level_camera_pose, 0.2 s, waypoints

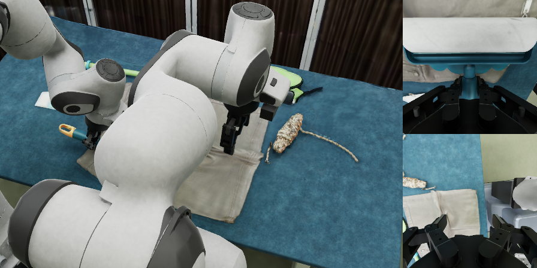R 78 828 648, -3 100 -4, -40 -5 -91, 85. L -310 1093 840, -30 95 9, -33 -1 -94, 25. Camera 1131, 0 78 62, 100 0 0
R519707412497600496460495409085 L423773460470595509467499406025

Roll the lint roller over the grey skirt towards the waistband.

L413774464470595511466500406000
